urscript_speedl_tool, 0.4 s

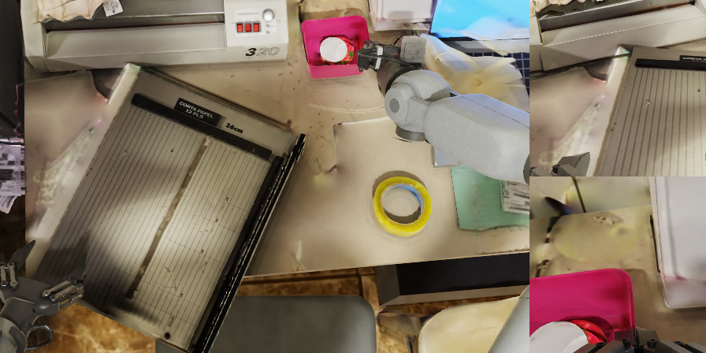R 196 1222 601, -16 72 68, 99 14 8, 3. L -331 1110 178, 21 58 79, 97 0 -26, 89. Camera 1287, 0 96 26, 100 0 0

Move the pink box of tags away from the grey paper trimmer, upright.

speedl(in_tool([0.047, 0.008, 0.085, -0.07, 0.00, 0.07]), a=5) # right
rq_move(255) # right
speedl(in_tool([0.000, 0.000, 0.000, 0.00, 0.00, 0.00]), a=5) # left
rq_move(0) # left
